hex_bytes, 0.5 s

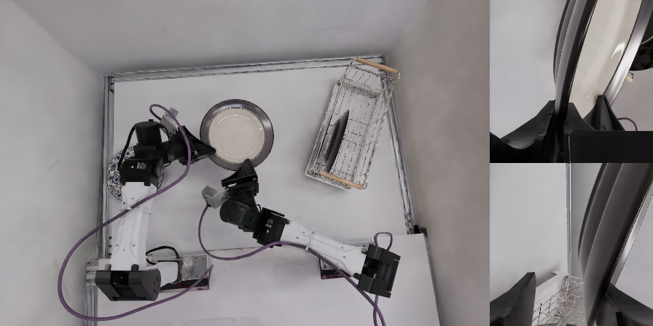R 4 799 127, -26 46 85, -3 -88 47, 42. L -105 766 175, 68 60 43, 54 -80 26, 6. Camera 1031, 0 98 17, 100 0 0

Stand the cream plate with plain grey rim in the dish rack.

7FE80B80680780180883F800800800800800800FFF
